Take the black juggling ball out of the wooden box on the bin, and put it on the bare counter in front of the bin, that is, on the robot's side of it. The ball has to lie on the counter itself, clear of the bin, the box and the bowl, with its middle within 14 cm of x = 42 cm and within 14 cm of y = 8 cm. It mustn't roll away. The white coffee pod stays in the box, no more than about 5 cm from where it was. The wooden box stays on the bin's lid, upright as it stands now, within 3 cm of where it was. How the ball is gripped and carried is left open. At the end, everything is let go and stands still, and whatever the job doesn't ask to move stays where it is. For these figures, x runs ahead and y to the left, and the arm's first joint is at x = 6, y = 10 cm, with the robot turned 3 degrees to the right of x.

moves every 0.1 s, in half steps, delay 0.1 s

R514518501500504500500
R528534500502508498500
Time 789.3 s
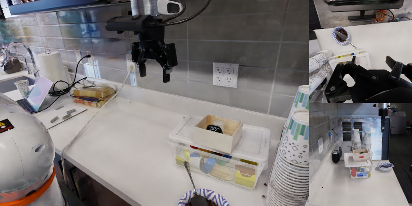C525 R499553391500600499427501568090e418470303

R556568502504516498491
R580596503506524496491
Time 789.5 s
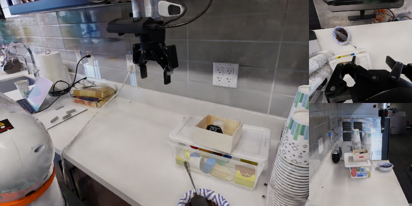C525 R501555391500600500428500569089e418470304

R602616507506528496487
R613624512506530498494
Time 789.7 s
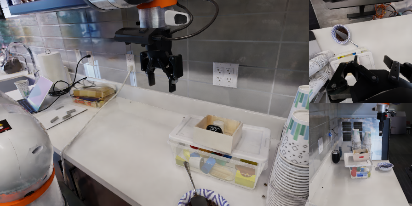C525 R506561391501600502432500573080e421469307

R625618518504532498492
R632612527504532498500
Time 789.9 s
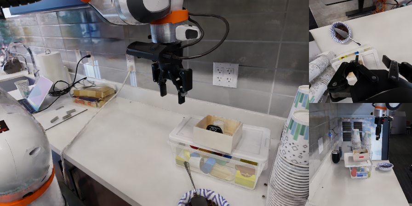C525 R514570391502600503438499578074e426467312

R636592537504530498500
R639576546506530498500
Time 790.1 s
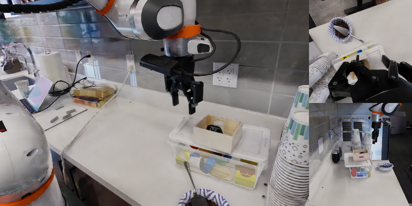C525 R522579391503600504444498583071e434466319

R627552549506524498500
R615538548504520498500
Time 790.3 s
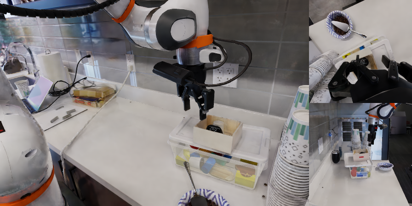C525 R531584393504600505449498586071e442467325

R589522542504514500500
R570512535502510500500
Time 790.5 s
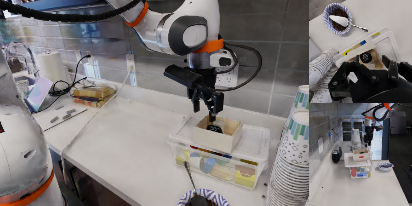C525 R538587396505600506453497588071e448468330

R546504525502506500500
R531500518
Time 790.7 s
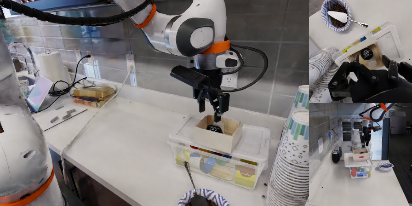C525 R543588398505600506454497589071e451469334

R517498513
R511498509
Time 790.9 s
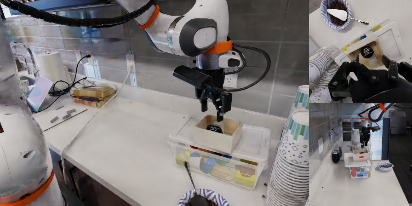C525 R544589399505600505455498589071e453469335

R510498507
R510498507
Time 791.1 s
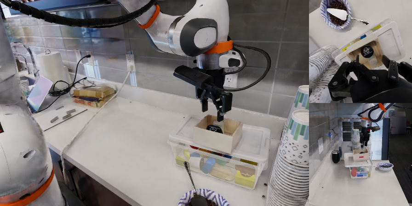C525 R544588399505600506455497589071e453469335

R510498507
R508500505
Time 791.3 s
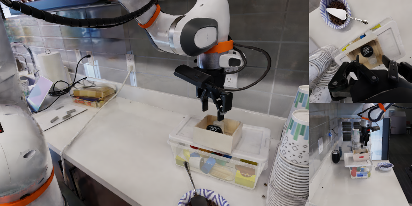C525 R545588399505600506455497589071e453469335

R504502502
hold
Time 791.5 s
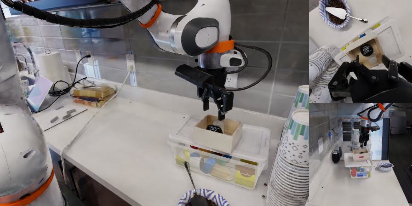C525 R546588400505600506456497590071e454470335

hold
hold
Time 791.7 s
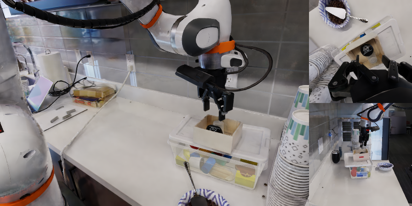C525 R546588400505600506456497590071e454470336

hold
R496498500
R496498500
R496498500
R496498500
R496498500
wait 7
R506518500
R514540503
R514566503
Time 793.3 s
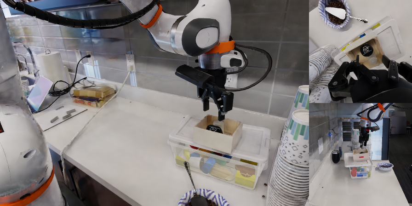C525 R546589400505600506456497590071e454470336

R516590503
R516596503
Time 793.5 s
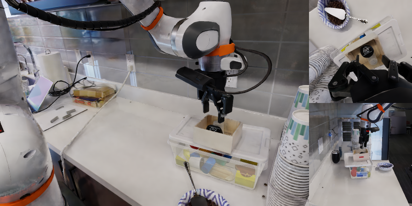C525 R546593400504600506457496590071e456471338

R514592503
R514574503
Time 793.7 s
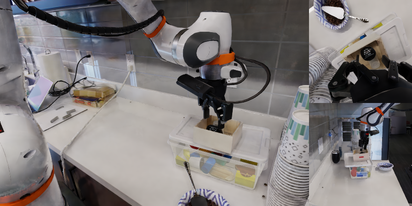C525 R546598400504600505457497590071e458472340

R512556503502496496500
R510536505504496496500
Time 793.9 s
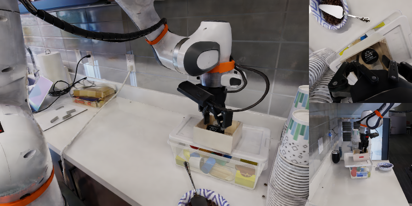C525 R546603400504600505458497591071e461473342

R508522505504496496500
R508514503502496496500
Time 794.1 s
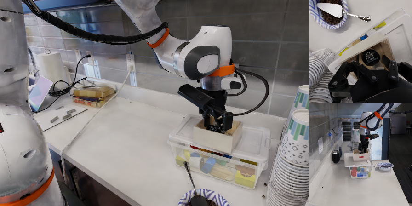C525 R547605400504600505458497591071e462474343

R506512502502496496500
R506512502502496496500
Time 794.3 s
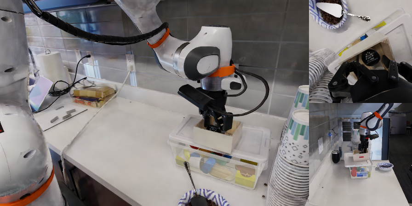C525 R547605400504600506458497591071e462474343

R506512502502496496500
R504512500
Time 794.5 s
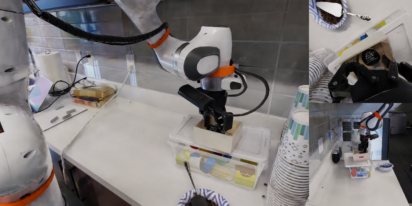C525 R547605400504600506457497590071e462474343

R504512500
R502508500
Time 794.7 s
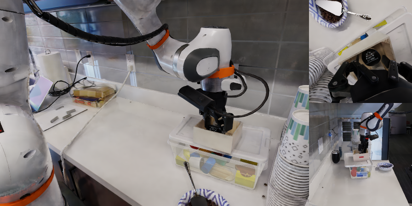C525 R547606400505600506457497590071e462474343

hold
hold
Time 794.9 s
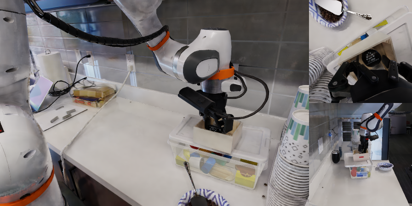C525 R547607400505600506456497590071e463474343

hold
hold
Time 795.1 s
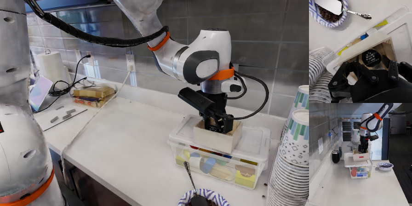C525 R547607400505600506456496590071e463474344

hold
hold
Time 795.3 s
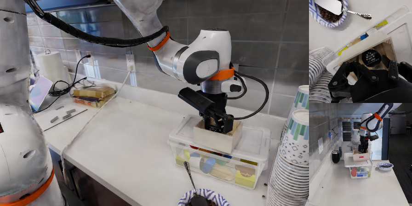C525 R547607400505600507456496590071e463474343

hold
hold
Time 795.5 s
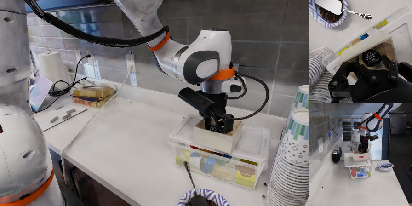C525 R548607400505600507456496590071e463474343

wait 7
R500498500500500500460
R500498500500500500460
